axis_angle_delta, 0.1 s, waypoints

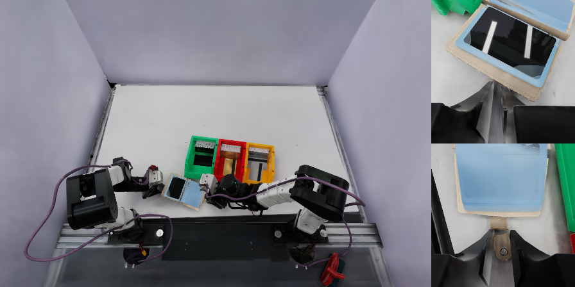R 136 36 20, 20 77 -60, 96 -26 -1, 19. L 177 223 24, 19 -84 -51, -98 -22 1, 9. Camera -169 17 957, 52 -1 -86, 0 -100 1

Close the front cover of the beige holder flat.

right position: 0.0 0.2 0.2; rotation: 0.73 -0.36 0.58 0.9; gripper: 0.9
left position: 0.2 0.2 0.2; rotation: 0.07 -0.95 -0.30 0.5; gripper: 0.9
